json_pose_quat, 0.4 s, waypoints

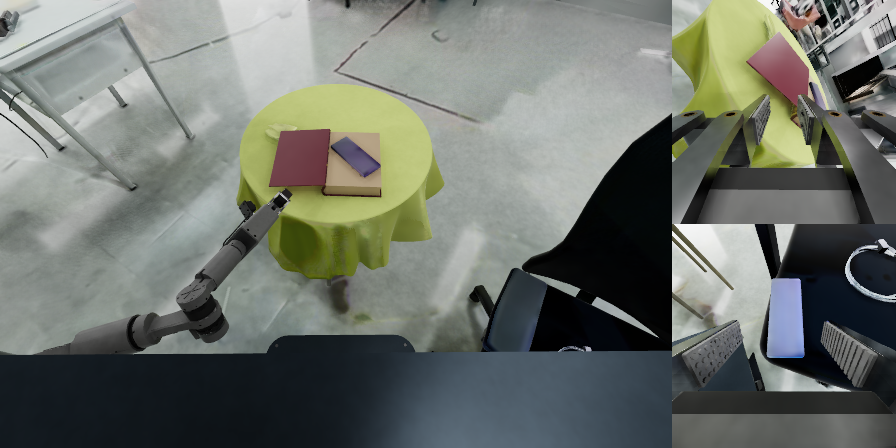R 46 -396 -177, 61 -24 -75, -38 -93 -1, 80. L 481 140 85, 87 -27 -42, 16 -66 74, 30. Base. Camera 63 0 656, 52 1 -85, 0 -100 -2
{"right": {"position": [0.046, -0.396, -0.177], "rotation": [0.065, 0.918, -0.181, 0.347], "gripper": 0.080}, "left": {"position": [0.481, 0.140, 0.085], "rotation": [0.315, 0.798, 0.270, 0.438], "gripper": 0.030}, "base": [0.000, 0.000, 0.000]}

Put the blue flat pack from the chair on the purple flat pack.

{"right": {"position": [0.047, -0.404, -0.186], "rotation": [0.066, 0.920, -0.190, 0.335], "gripper": 0.081}, "left": {"rotation": [0.315, 0.797, 0.270, 0.438], "gripper": 0.032}}
